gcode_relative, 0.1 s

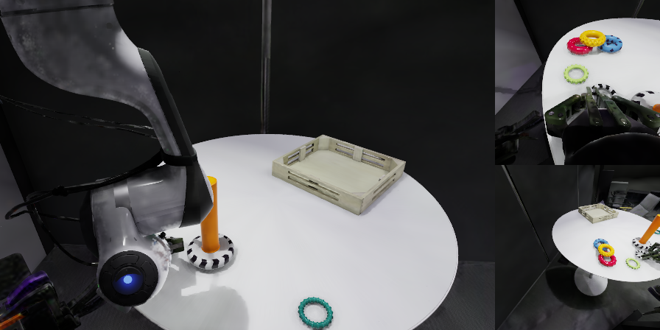R 417 60 21, 41 71 -57, 87 -50 0, 10. Camera 187 -481 528, 61 63 -48, 72 -69 -1

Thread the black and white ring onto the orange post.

G91 G1 X-11.4 Y-4.2 Z-5.0 A0.0 B0.0 C0.0 S0.0
